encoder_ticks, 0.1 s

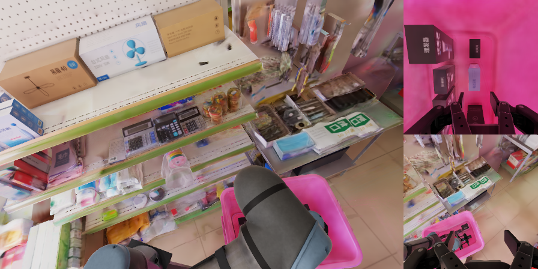R joints -71 -53 -112 -77 81 16, 375 -359 135, 50 0 -87, 1 -100 0, 88. L joints -136 -163 -94 -13 90 20, 317 -219 -651, 0 0 -100, -91 -40 0, 50. Camera 79 -16 463, 52 30 -80, 30 -94 -16
1238,1450,772,1177,2968,2227,88,504,190,980,1898,3071,2275,50

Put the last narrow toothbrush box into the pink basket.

1238,1450,772,1177,2968,2227,88,525,380,832,1857,3071,2296,50
